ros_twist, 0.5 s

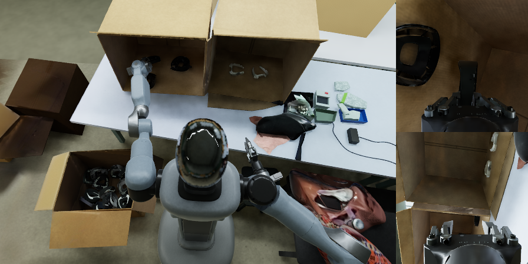R 317 -234 190, 94 33 -4, 0 -11 -99, 54. L 886 378 145, 79 5 -61, 57 31 76, 21. Camera -190 5 1242, 46 2 -89, 6 -100 1

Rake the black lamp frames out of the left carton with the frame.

right_twist: {linear: {x: 0.000, y: 0.000, z: 0.000}, angular: {x: 0.00, y: 0.00, z: 0.00}}
right_gripper: {position: 0.055}
left_twist: {linear: {x: -0.020, y: 0.009, z: -0.085}, angular: {x: -0.07, y: 0.14, z: 0.00}}
left_gripper: {position: 0.000}
